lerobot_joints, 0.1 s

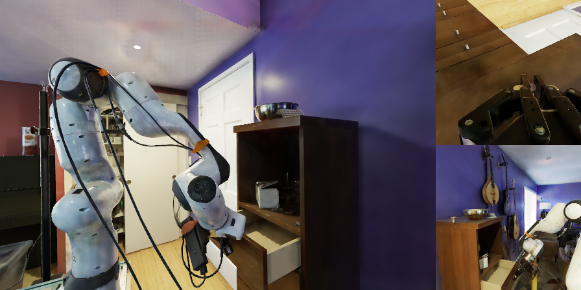R joints -13 -12 -13 -160 67 140 -77, 395 -77 150, 45 49 -75, -4 85 53, 13. Camera 93 -622 511, 45 89 0, 89 -45 -1
{"j1.pos": -13.4, "j2.pos": -12.4, "j3.pos": -13.4, "j4.pos": -160.4, "j5.pos": 66.8, "j6.pos": 140.1, "j7.pos": -76.6, "grip.pos": 15}

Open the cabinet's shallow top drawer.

{"j1.pos": -15.1, "j2.pos": -15.5, "j3.pos": -14.5, "j4.pos": -163.2, "j5.pos": 64.1, "j6.pos": 139.0, "j7.pos": -76.5, "grip.pos": 0}
